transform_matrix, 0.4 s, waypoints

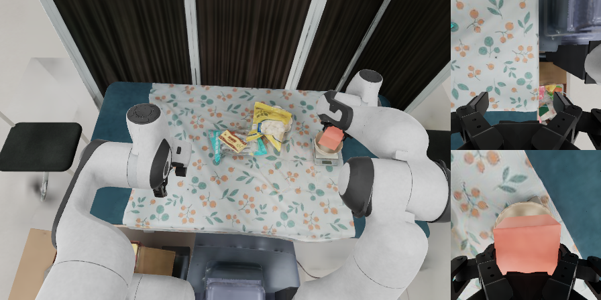R 627 -365 137, 0 0 -100, -52 -86 0, 66. L 325 241 295, -4 1 -100, -100 4 4, 85. Camera -20 57 1113, 49 1 -87, 4 -100 1
right matrix: 0.857 -0.515 -0.003 0.627 -0.515 -0.857 0.000 -0.365 -0.002 0.002 -1.000 0.137; gripper: 0.066
left matrix: -0.042 -0.998 -0.036 0.325 -0.999 0.041 0.014 0.241 -0.013 0.037 -0.999 0.295; gripper: 0.085

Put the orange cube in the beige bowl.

right matrix: 0.858 -0.514 -0.002 0.633 -0.514 -0.858 0.002 -0.365 -0.003 0.000 -1.000 0.124; gripper: 0.026
